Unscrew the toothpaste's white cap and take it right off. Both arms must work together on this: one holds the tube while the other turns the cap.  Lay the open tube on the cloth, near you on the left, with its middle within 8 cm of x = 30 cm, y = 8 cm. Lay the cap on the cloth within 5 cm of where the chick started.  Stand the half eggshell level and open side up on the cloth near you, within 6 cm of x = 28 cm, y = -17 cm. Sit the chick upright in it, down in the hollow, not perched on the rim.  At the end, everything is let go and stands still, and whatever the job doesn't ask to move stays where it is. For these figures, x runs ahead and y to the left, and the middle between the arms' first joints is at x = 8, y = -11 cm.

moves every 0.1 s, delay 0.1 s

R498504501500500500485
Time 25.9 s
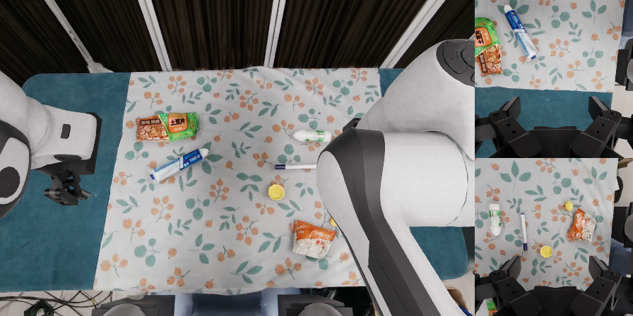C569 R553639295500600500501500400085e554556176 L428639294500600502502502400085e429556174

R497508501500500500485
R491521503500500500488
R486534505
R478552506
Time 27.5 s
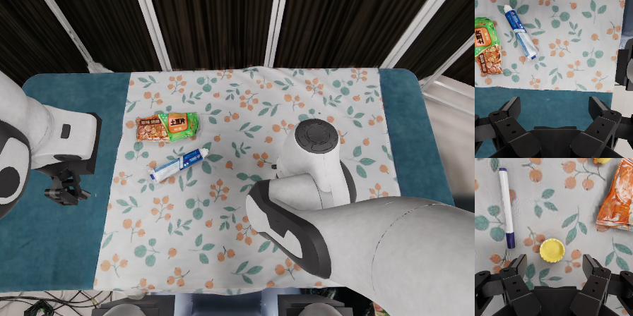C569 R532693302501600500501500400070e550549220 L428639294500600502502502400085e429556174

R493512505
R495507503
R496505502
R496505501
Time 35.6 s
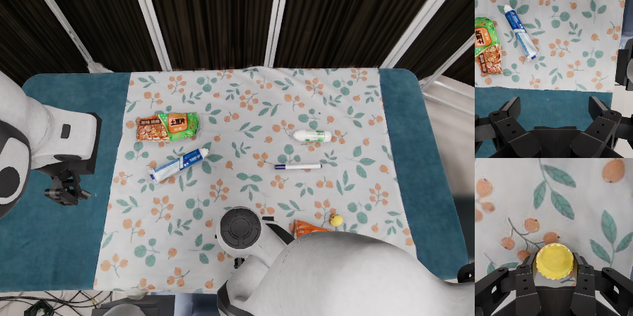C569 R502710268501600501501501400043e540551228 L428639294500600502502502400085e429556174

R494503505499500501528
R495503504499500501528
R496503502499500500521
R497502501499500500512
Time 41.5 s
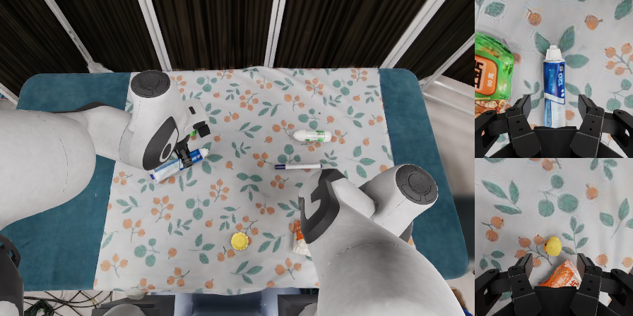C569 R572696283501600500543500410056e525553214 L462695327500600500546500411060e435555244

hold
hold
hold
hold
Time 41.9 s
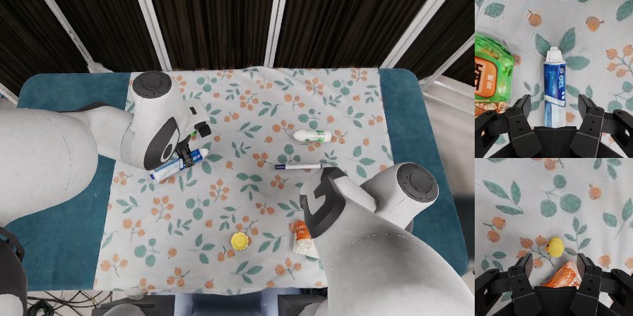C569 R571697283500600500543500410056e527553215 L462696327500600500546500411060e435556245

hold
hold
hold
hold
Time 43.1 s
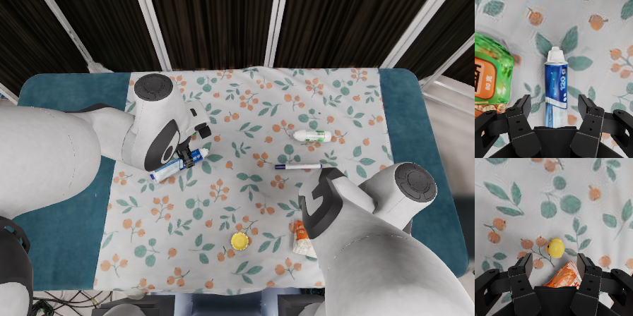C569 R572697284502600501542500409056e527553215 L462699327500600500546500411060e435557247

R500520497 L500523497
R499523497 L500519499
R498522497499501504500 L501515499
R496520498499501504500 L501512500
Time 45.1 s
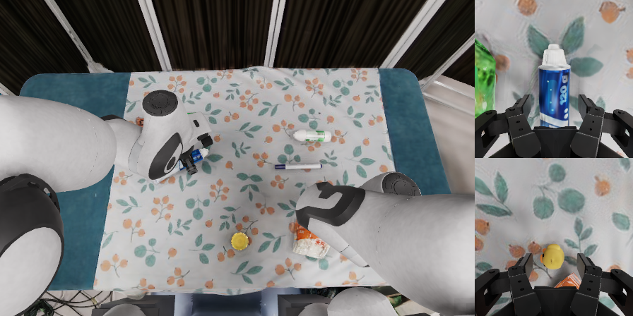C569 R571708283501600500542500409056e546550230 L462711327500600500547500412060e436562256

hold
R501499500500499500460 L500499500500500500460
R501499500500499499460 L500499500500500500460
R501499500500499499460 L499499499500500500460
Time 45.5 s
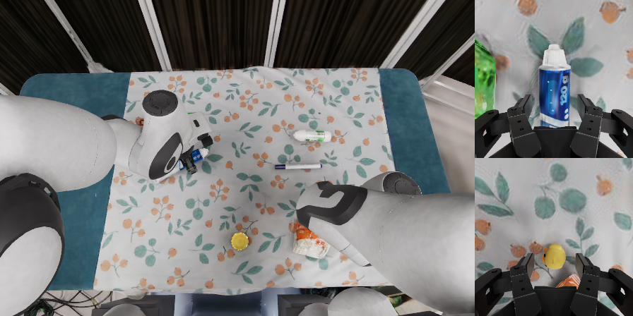C569 R571708283500600500542500409048e547550230 L462711327500600500547500412052e436562256

R501499499500499500460 L499499499500500500460
R501499499500499500466 L499499499500500500462
R501499499500499500475 L500500499500500500471
R501499499500500500479 L499500499500500500472
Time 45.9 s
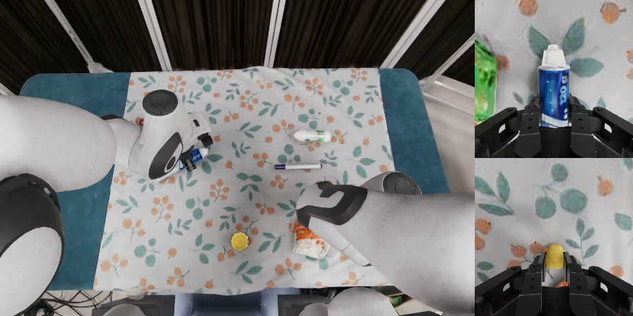C569 R571708283500600500543500410021e546550230 L462711327500600500547500412028e436562256

R501499499500500499479 L499500499500500500472
R501499499500501499479 L499500499500500500472
hold
hold
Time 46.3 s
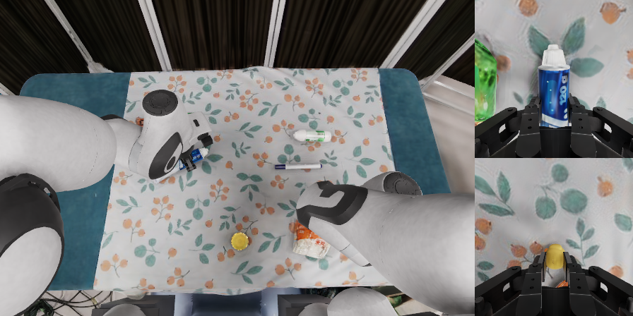C569 R571708283501600500543500410021e546550230 L462711327500600500547500412028e436562256

hold
hold
R500497498 L500496499
R500494498 L500493499
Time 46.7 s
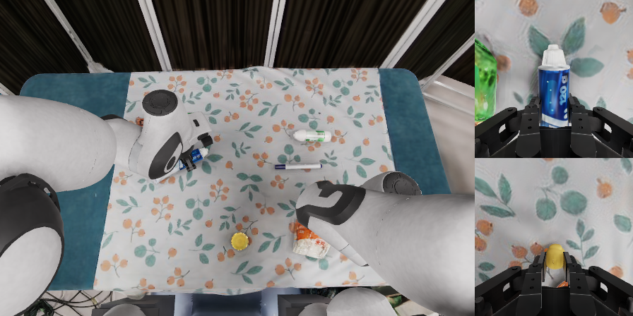C569 R572707283501600501542500409021e544550229 L462711327500600500547500412028e436562256

R497484497 L500483498
R495475498 L501473498500501499490
R486461498500501499490 L506458494501503494490
R479451498500503498490 L510446489501505490490
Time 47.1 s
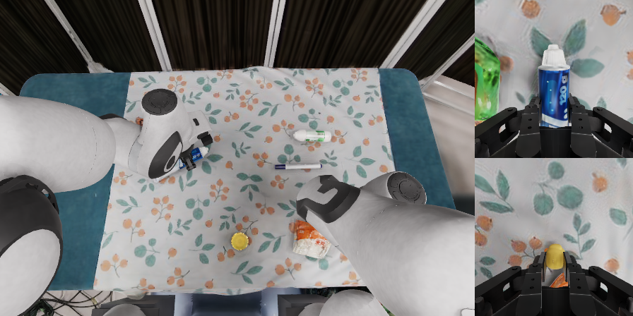C569 R570704282499600500541500409021e537551223 L463709328501600501547501412028e436561254

R466448495501506497490 L516439480503510483490
R456449490501509495490 L518437474505513478490
R446459483501512495490 L519443469506516475490
R465474482500510494490 L513458471505514481490
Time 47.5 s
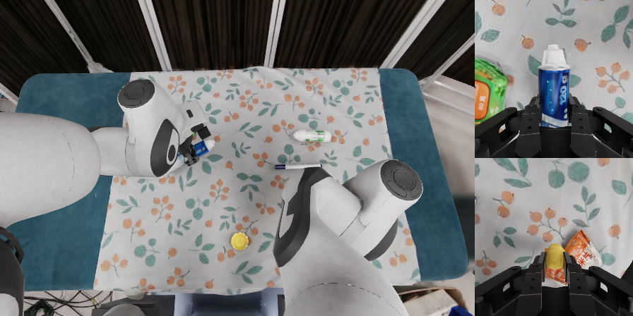C569 R556691283496600500537501407021e516559200 L470695327520598505542496409028e434555244

R464481480500512494490e478550419 L518461470507515478490
R460491479499514495490e494544431 L524464471508517473490
R445496477499516496490 L531464470509520467490
R437504476499516496490 L532466472511521465490
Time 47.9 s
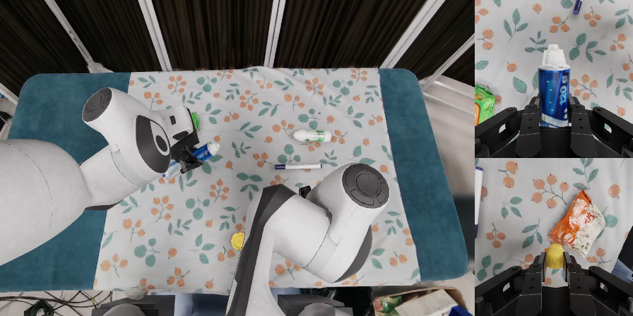C569 R540684279497600501528502404021e510572175 L475686319543590506529493405028e435551233

R434509477499517496490 L532468475512520464490
R436516479499517496490 L529471480512517467490
R438522482498517496490 L526474483511515470490
R448526485498515496490 L521477489509512477490
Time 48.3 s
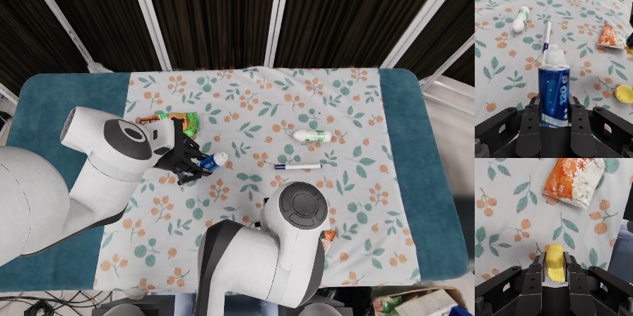C569 R518686272498600502515502401021e515580160 L482680312570571502510494401028e434550229

R456528489498514497490 L518481494508509482490
R470524493498511498490 L514484498506506487490
R480520496498509498490 L512487501505504490490
R491514500498507498490 L510488502504503492490
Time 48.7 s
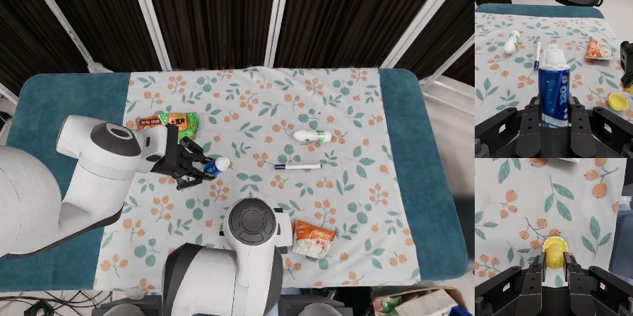C569 R504692268499600502506502400021e515583158 L485678309578562500502497400028e433550230

R498510502498506498490 L509488503504502493490
R501508504498505499490 L509488503504502493490
R503508504498505499490 L509487503504501493490
R503507503498504499490 L507489503503501495490
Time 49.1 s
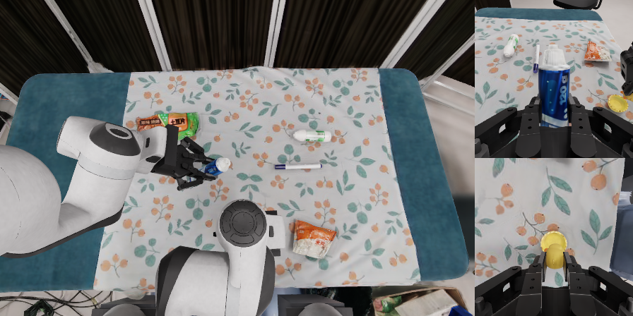C569 R502693268500600501504501400021e514583158 L486677309580560500501498400028e433550230

R502507502499504499490 L505492503502501497490
R501506502499503499490 L504494503
R501505501 L503496502
R500503500 L502498501
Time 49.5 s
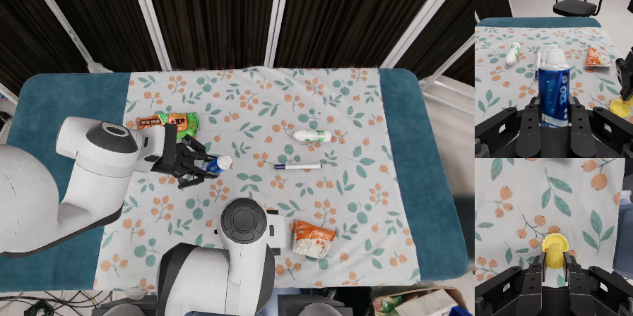C569 R502695268500600500501500400021e513581161 L487675310582557500500500400028e432550231

hold
hold
R502499500
R502499500
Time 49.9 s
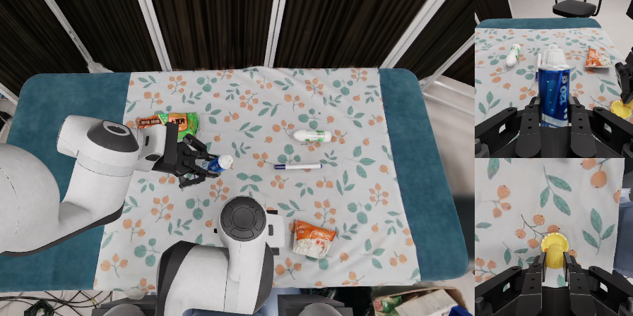C569 R502696268500600500500500400021e512580162 L488675310582557500500500400028e432550230

R502499500
R502499500
R502499500
R502499500
R502499500
R502503500
R501507500
R501514500
R500518500
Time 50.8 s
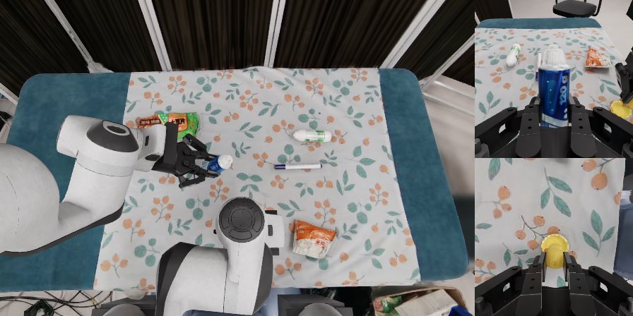C569 R503697268502600500501500400021e512580162 L488675310582557500500500400028e432550231

R499519500
R498516501
R496514501498501503490
R494512502498500504490
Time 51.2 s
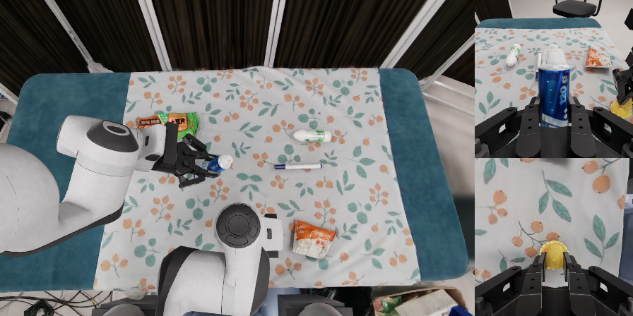C569 R504701268504600501500501400021e510581163 L488675310582557500500500400028e432550231

R494512502498500504490
R494512501499499504490e489498513
R494511501499499504490e491499511
R494510501499499504490
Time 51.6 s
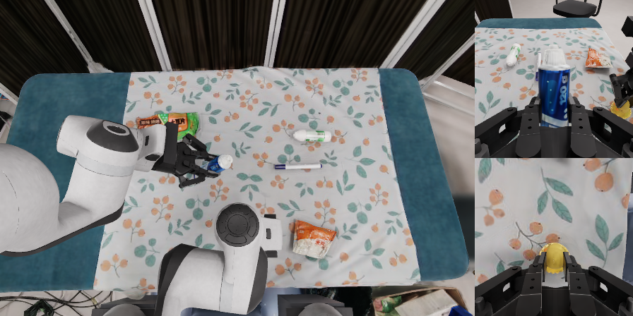C569 R504704268505600501499501400021e507582165 L488675310582557500500500400028e432550230

R495507501499499504490
R495504502499499504490
R495502502499499504490
R495502502499499504490
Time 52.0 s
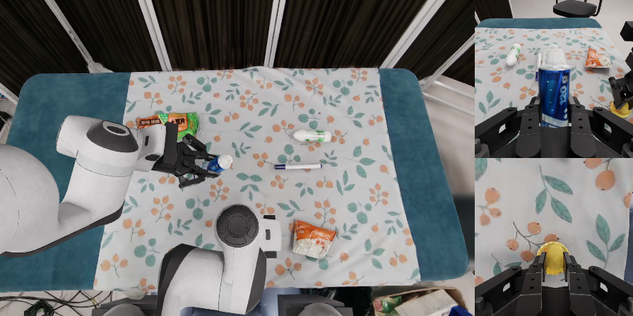C569 R504705268504600500500501400021e506582166 L488674310582557500500500400028e432550230

R495502502499499504490
R496502502499500503490
R497502501
R498501500
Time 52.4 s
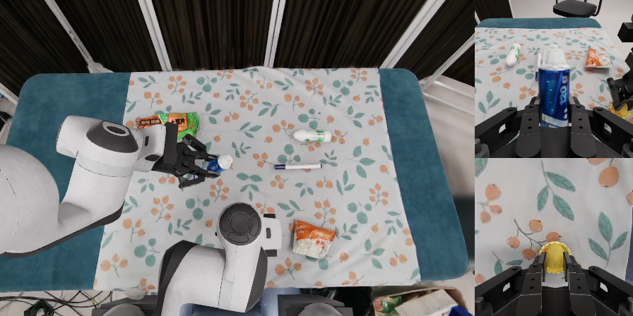C569 R503706268502600500500500400021e505582167 L488674310582557500500500400028e433550230

hold
hold
hold
R501500499501500500523
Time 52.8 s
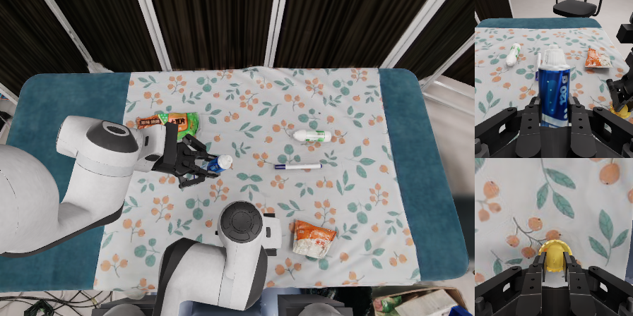C569 R502706268501600499500499400021e505581168 L487675310582557500500500400028e433550230

R501500500501500500523
R501500499500499500523
R501499499500499500515
R501499499500500500507
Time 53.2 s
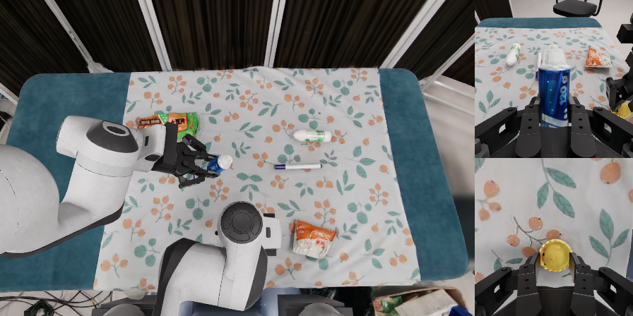C569 R502706268501600500500500400041e505581168 L487675310582557500500500400028e433550230

hold
hold
hold
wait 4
R501495500
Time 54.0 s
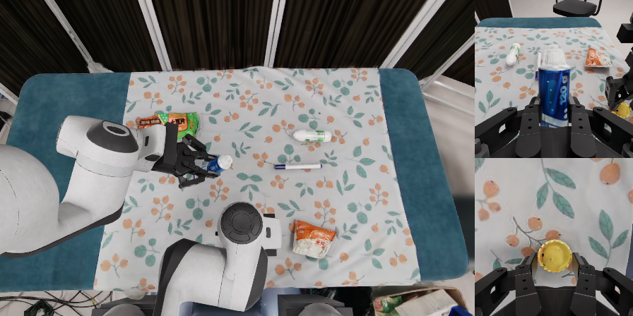C569 R502706268501600500500500400044e506581168 L487675310582557500500500400028e433550230

R500492500
R501481501
R501472501
R503458506499500503500
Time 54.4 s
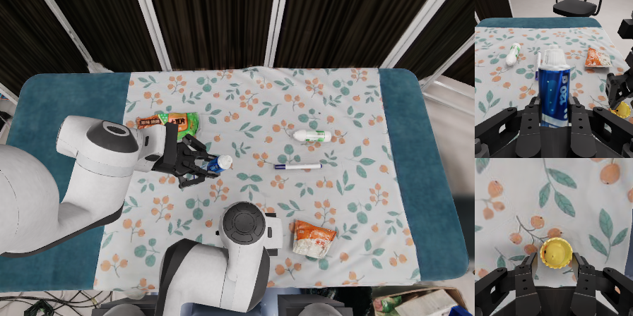C569 R502703269499600501500501400044e508580167 L487675310582557500500500400028e433550230

R505448511499500506500
R509438521499501510500
R511433529499500514500
R513430536499499517500
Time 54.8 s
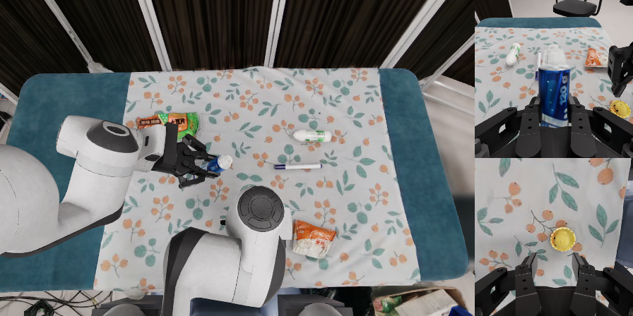C569 R502686274488599501499501400044e514576165 L487675310582557500500500400028e433550230

R513429540499499519500
R513428543499499521500
R512427546498498521500
R508434548498498520500
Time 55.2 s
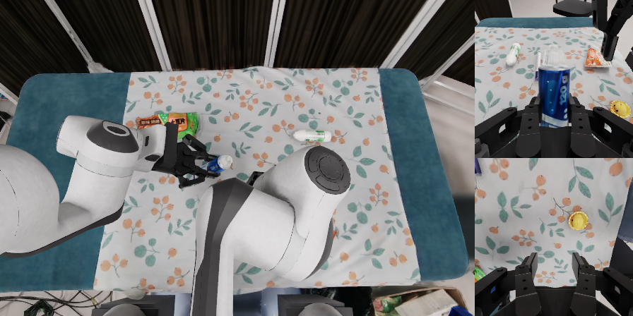C569 R506668284469595502498501400044e516572169 L487675310582557500500500400028e433550230

R504443549497497519500
R496461549497497517500
R491476549497496515500
R486492544496496511500e529462566
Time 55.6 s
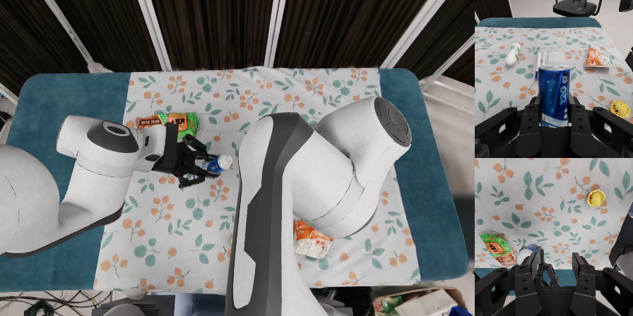C569 R507651298451587503497502400044e518563183 L487675310582557500500500400028e433550230

R483502541497497509500e530467563
R484506535498497506500
R487507528499497504500
R492503521500498503500
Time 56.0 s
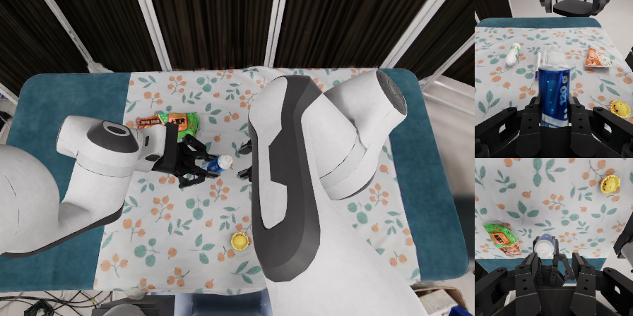C569 R503653306445583500499499400044e523556194 L487675310582557500500500400028e433550230

R496499516
R499497513
R500496511
R500496511
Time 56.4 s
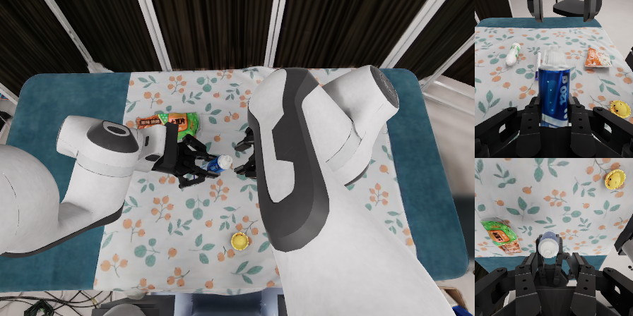C569 R501654308443582498499497400044e526554199 L487675310582557500500500400028e433550230

R500496510
R500497509
R500498506
R501500503
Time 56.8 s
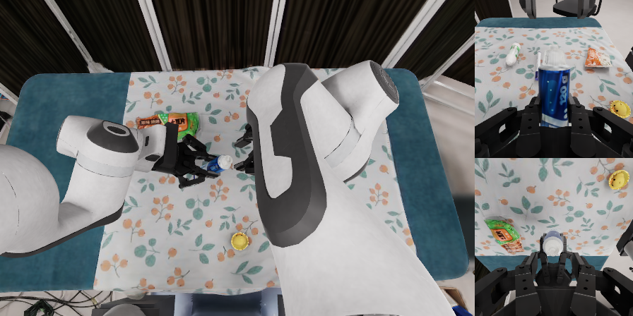C569 R501653310443582499500499400044e526554200 L487675310582557500500500400028e433550230

hold
hold
hold
R498503499
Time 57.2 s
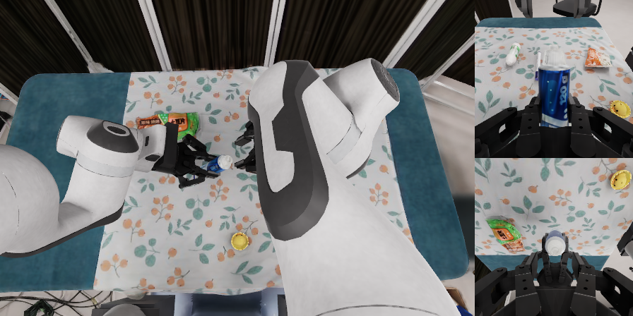C569 R501653310443582499500499400044e526554201 L487675310582557500500500400028e433550230

R496505499
R493510499
R490513499
R491512498
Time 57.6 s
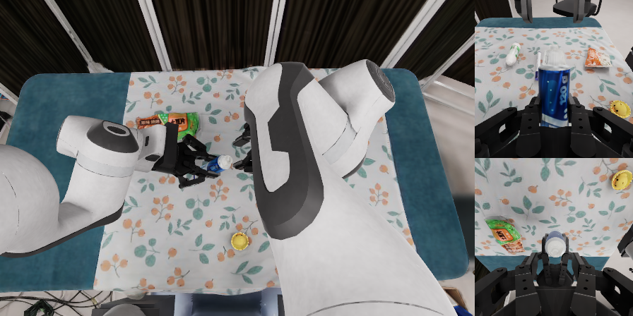C569 R500655311443582499501500400044e526553202 L487675310582557500500500400028e433550230

R492512498
R494512498
R495511498
R496511497
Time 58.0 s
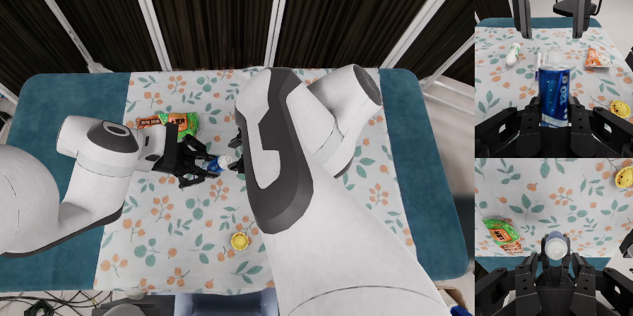C569 R497657311443582499501499400044e527553204 L487675310582557500500500400028e433550230

R496511497
R496511497
R498510497
R499509497
